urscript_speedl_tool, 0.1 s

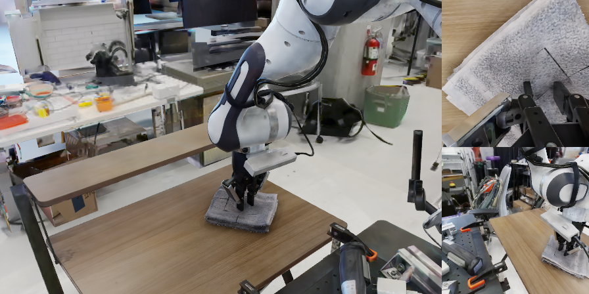R 65 604 908, 1 100 -1, -80 0 -60, 30. Camera 637, 0 43 90, 100 0 0

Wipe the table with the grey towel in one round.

speedl(in_tool([0.160, -0.123, 0.006, 0.00, 0.00, 0.00]), a=5)
rq_move(171)
